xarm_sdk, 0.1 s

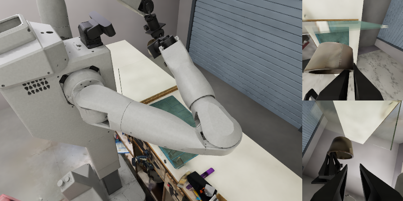R 416 22 731, 19 84 -52, -94 1 -33, 32. L 509 74 721, 33 -24 -91, 94 0 34, 10. Camera -111 -728 1214, 41 60 -68, 82 -57 0
right.set_servo_cartesian([415.8, 22.0, 731.3, -147.1, 52.1, -63.3])
right.set_gripper_position(303)
left.set_servo_cartesian([508.8, 73.7, 720.8, 159.4, 13.2, 85.0])
left.set_gripper_position(96)

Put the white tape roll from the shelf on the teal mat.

right.set_servo_cartesian([415.7, 22.0, 731.3, -147.1, 52.1, -63.3])
right.set_gripper_position(297)
left.set_servo_cartesian([510.5, 74.5, 720.2, 159.4, 12.6, 85.0])
left.set_gripper_position(0)
